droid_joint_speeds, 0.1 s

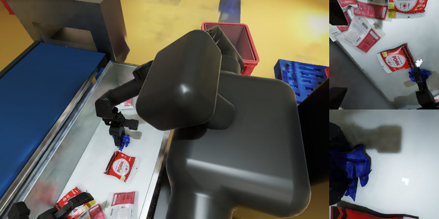R joints -48 -20 64 -40 94 -59 29, 423 -191 8, 3 1 -100, -11 99 0, 57. L joints -87 61 -101 -93 110 70 -11, 341 190 268, -26 -50 -83, -38 -74 56, 108. Camera 50 188 995, 14 -55 -82, -97 -25 0

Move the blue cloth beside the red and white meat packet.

[0.30, -0.53, -0.65, -1.30, -1.08, -0.38, 1.56, 0.85, 0.00, 0.00, 0.00, 0.00, 0.00, 0.00, 0.00, 0.00]
